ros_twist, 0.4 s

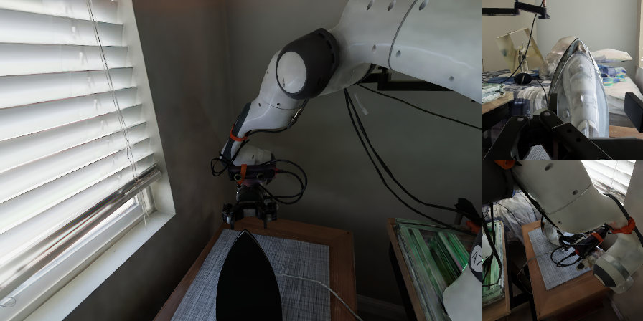R 407 -88 178, -26 95 20, 96 26 -1, 70. Camera 263 318 516, 32 -86 -39, -94 -32 -6

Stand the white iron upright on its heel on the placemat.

twist: {linear: {x: 0.002, y: -0.004, z: 0.018}, angular: {x: 0.00, y: 0.00, z: 0.00}}
gripper: {position: 0.070}
